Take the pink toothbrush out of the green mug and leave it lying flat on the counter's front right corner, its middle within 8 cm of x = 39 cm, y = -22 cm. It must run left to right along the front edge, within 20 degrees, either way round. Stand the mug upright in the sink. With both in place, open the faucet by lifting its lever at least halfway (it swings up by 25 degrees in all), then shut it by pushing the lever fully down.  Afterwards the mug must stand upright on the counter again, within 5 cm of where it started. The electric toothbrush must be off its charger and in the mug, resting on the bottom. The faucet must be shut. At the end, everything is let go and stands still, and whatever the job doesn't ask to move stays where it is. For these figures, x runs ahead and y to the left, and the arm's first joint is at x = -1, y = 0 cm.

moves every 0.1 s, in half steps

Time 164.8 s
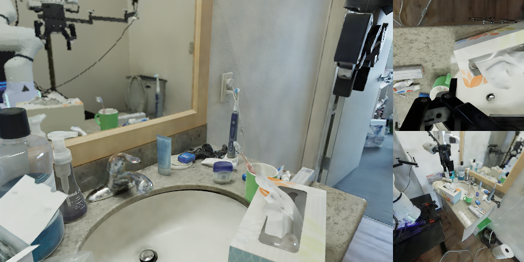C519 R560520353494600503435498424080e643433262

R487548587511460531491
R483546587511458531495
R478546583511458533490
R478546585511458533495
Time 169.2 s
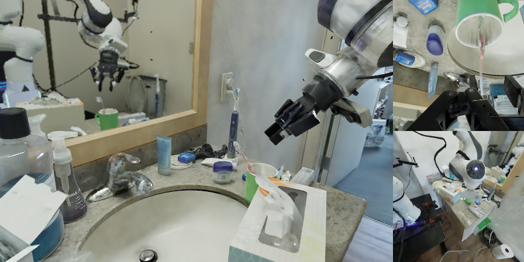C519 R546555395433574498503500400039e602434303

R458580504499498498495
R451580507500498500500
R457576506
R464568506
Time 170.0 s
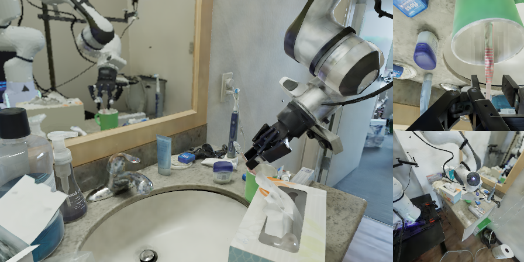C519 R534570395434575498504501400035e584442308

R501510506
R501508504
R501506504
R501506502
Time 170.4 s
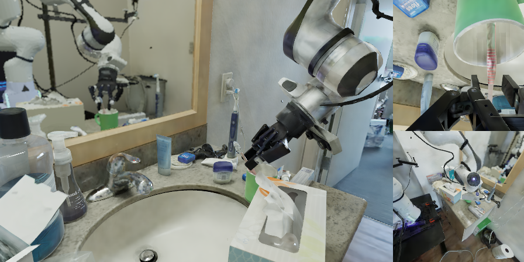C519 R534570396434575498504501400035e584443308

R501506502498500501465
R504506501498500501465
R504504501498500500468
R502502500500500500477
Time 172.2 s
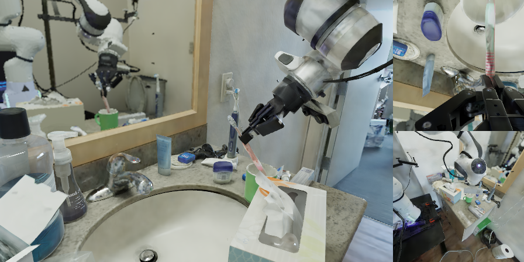C519 R530553397434575496507501400007e595437305

R490392489498506501493
R498434489498506501493
R505474489498506500493
R509498490497504495493
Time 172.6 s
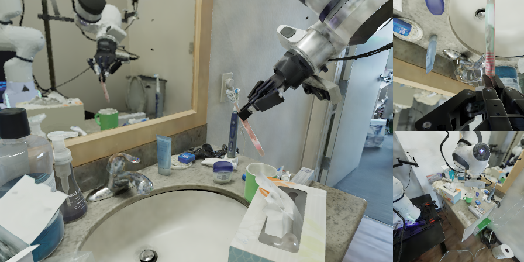C519 R528542397432573497506501400007e604433302

R509506488497504495493
R509504490497504495493
R506500493
R503496495
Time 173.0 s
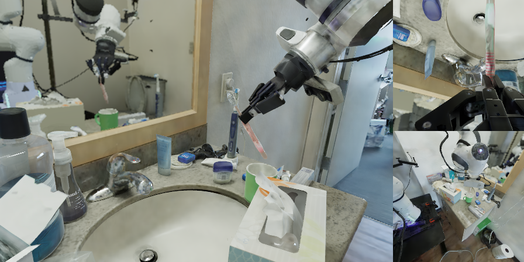C519 R529543396434575497505500400007e604433301

R503494497
R502494499
hold
hold
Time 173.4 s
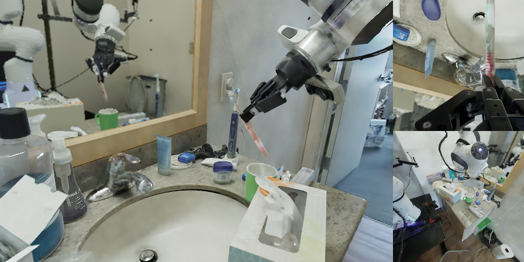C519 R530542395433574497504500400007e606432301

hold
hold
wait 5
R524520495505492487493
R547536491512482476493
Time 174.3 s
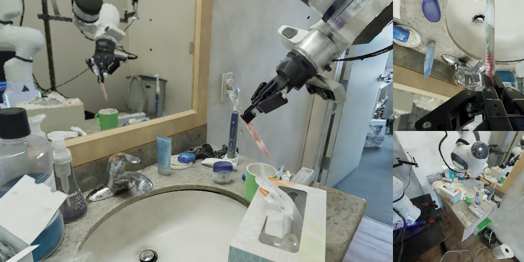C519 R531543395436577497507501400007e606432301

R567546487514476466493
R576548483517474465493
R578546482517472463493
R579546478517472465493
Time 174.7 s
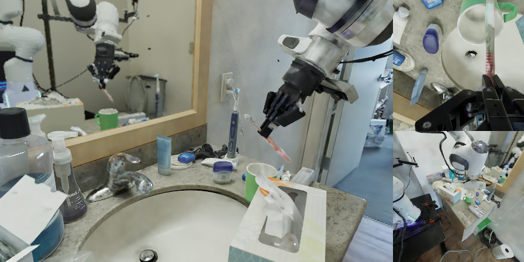C519 R543552394454589496522507403007e607432301

R577544477517472465493
R578546475517474465493
R580546476517474465493
R578546475514474466493
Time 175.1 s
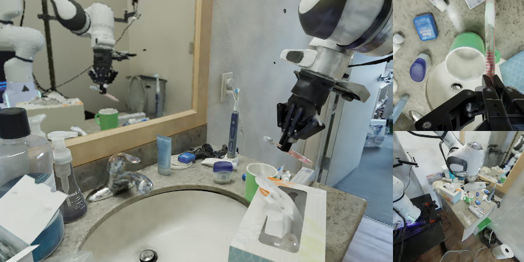C519 R555559391474597500539510408007e610431300

R580546474514472466493
R580548476514472466493
R582548476517474465493
R582548476517474465493
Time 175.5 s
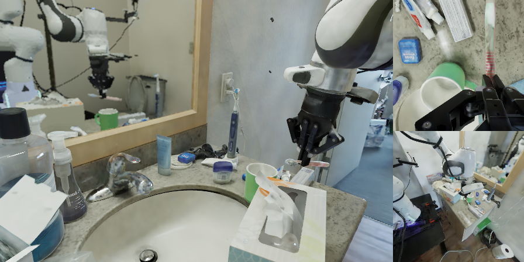C519 R567566389495600506555508417007e612431300

R584550477517474465493
R586550477514474466493
R581558480514478468493
R577568486513480472493
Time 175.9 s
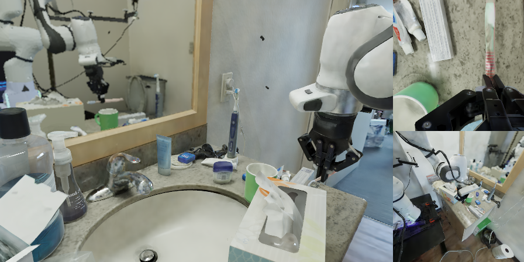C519 R577574385511598515568504427007e611431300

R564564491510486476493
R550570498507492481493
R536568504503498486493
R528566511502500490493
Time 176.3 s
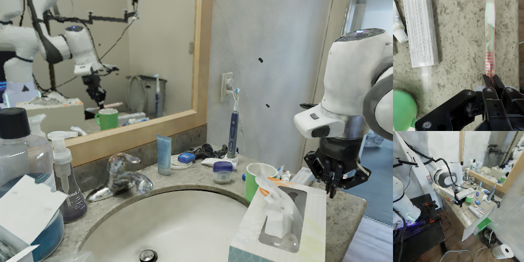C519 R582581383516597520572502431007e605433302

R524562510502502492493
R524550510499500494493
R522542509
R520534511
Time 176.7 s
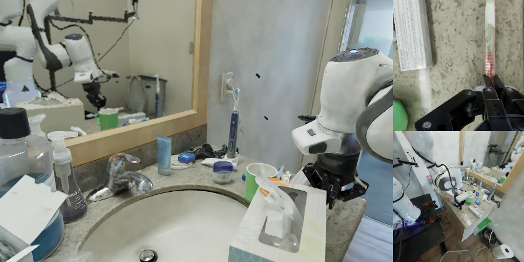C519 R583589383518596521572501431007e595436305

R518530512
R518528512
R515528514
R515528514
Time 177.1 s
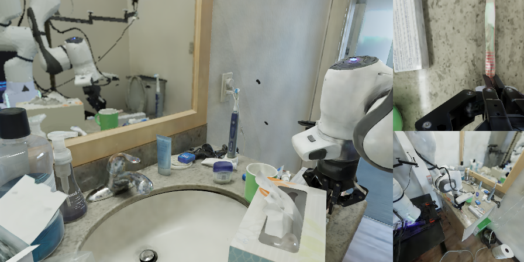C519 R583592383518596520572501431007e592438307

R515524514
R515520514
R515514514
R515510514
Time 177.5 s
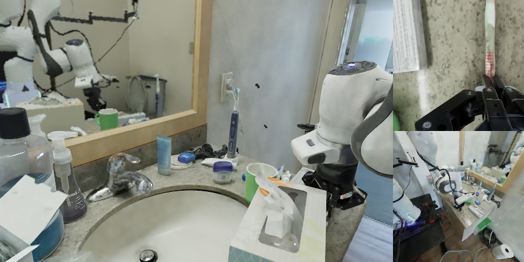C519 R583594383518596520572501431007e590439308

R515508514
R513508513
R512506511
R509506506
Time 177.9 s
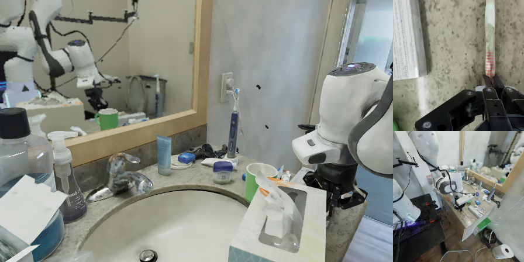C519 R585594384519596520572500431007e590440309

R503504503
hold
hold
hold
